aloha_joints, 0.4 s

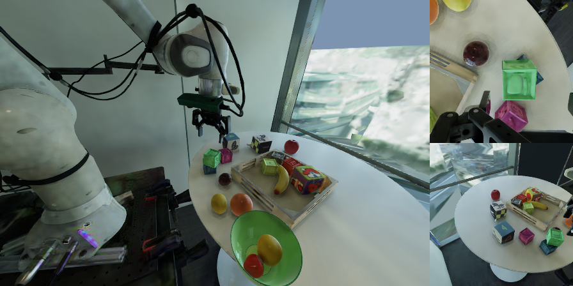R joints 15 -18 -3 -152 2 134 -27, 391 91 178, -1 3 -100, -64 77 3, 88. Camera 226 -364 427, 33 81 -48, 93 -36 2
[0.259, -0.310, -0.048, -2.657, 0.032, 2.344, -0.473, 1.00]

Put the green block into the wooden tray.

[0.266, -0.269, -0.024, -2.627, 0.004, 2.361, -0.449, 1.00]
